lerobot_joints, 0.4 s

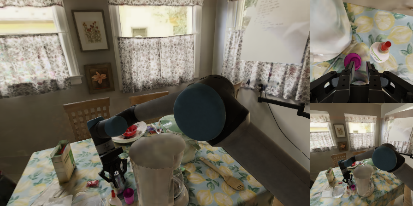R joints -171 -37 61 -90 -86 199, 659 258 122, -41 2 -91, 17 98 -6, 24. Camera 156 522 693, 64 -68 -36, -74 -67 -6
{"j1.pos": -171.1, "j2.pos": -36.9, "j3.pos": 60.5, "j4.pos": -89.6, "j5.pos": -85.5, "j6.pos": 198.8, "grip.pos": 28}

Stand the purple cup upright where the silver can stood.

{"j1.pos": -171.1, "j2.pos": -35.2, "j3.pos": 63.9, "j4.pos": -94.5, "j5.pos": -85.6, "j6.pos": 199.7, "grip.pos": 28}
